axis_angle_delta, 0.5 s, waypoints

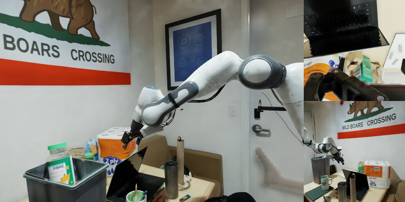R 761 60 315, 46 -2 -89, 6 100 1, 89. Camera 128 694 601, 61 -79 -5, -80 -61 -3

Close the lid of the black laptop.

position: 9.8 -1.6 -7.3; rotation: -0.08 0.84 -0.53 3.4
